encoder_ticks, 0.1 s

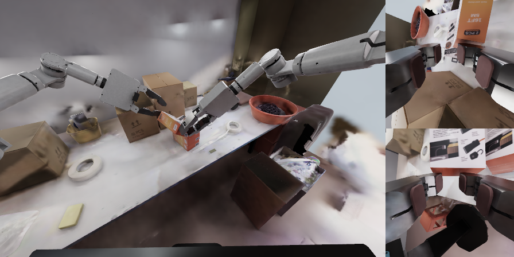R joints 24 81 121 55 16 63 -35, 547 43 231, -5 71 -71, 50 -59 -63, 45. L joints -17 54 14 -48 32 -71 -49, 703 175 274, 26 -75 -61, -54 41 -74, 45. Torso joints 121. Base. Camera 56 2 638, 79 1 -62, -1 -100 -2
2324,2971,3421,2677,2227,2761,1649,45,1852,2667,2204,1499,2408,1243,1490,45,121,0,0,2048

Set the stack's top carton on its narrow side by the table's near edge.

2305,2942,3436,2724,2247,2731,1621,45,1852,2656,2202,1485,2408,1240,1487,44,121,0,0,2048
